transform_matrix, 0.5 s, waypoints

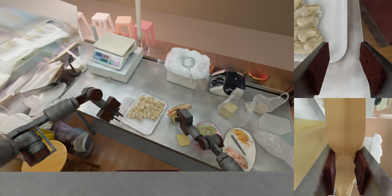R 562 -213 116, 88 28 -38, 35 14 93, 15. L 525 187 96, -4 -46 -89, -85 48 -21, 33. Base. Camera 62 0 960, 59 0 -81, 0 -100 0
right matrix: -0.309 0.353 0.883 0.562 0.951 0.137 0.279 -0.213 -0.022 0.926 -0.378 0.116; gripper: 0.015
left matrix: -0.520 -0.853 -0.039 0.525 -0.748 0.477 -0.461 0.187 0.412 -0.210 -0.887 0.096; gripper: 0.033
base: 0.000 0.000 0.000

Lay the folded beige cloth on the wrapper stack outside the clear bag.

right matrix: -0.310 0.354 0.883 0.549 0.951 0.137 0.279 -0.219 -0.022 0.925 -0.379 0.111; gripper: 0.030
left matrix: -0.521 -0.853 -0.039 0.525 -0.748 0.478 -0.461 0.187 0.411 -0.211 -0.887 0.096; gripper: 0.034
